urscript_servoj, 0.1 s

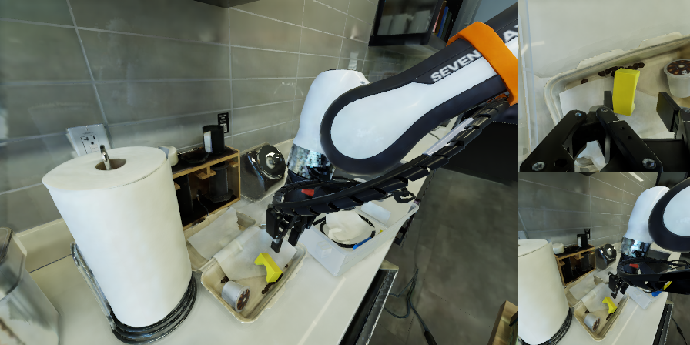R joints 22 1 5 -133 17 139 13, 465 270 112, 1 24 -97, -1 97 24, 49. Camera 235 512 453, 72 -52 -46, -58 -82 3
servoj([0.3826, 0.0105, 0.0786, -2.3211, 0.2995, 2.4180, 0.2267])
rq_move(112)

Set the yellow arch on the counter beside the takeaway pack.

servoj([0.3687, 0.0690, 0.0696, -2.2691, 0.3601, 2.3952, 0.1761])
rq_move(110)
